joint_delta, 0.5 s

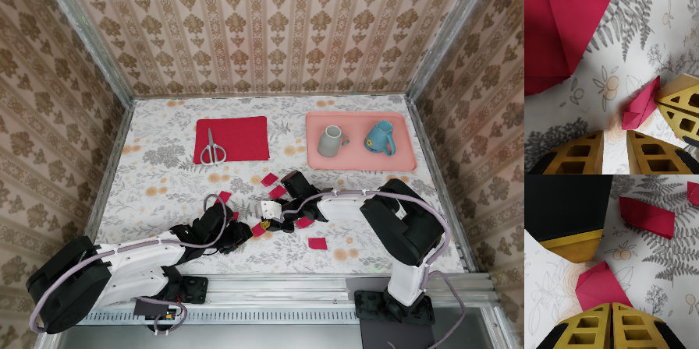R joints 44 111 53 0 -40 -47, 204 58 16, -18 73 -66, 97 25 2, 0. L joints -46 64 12 1 11 -76, 163 108 16, 31 -57 -76, 39 -66 65, 14. Camera -93 20 851, 49 6 -87, 8 -100 -2

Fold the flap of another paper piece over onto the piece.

R500504500487497501500 L492524522518484487501
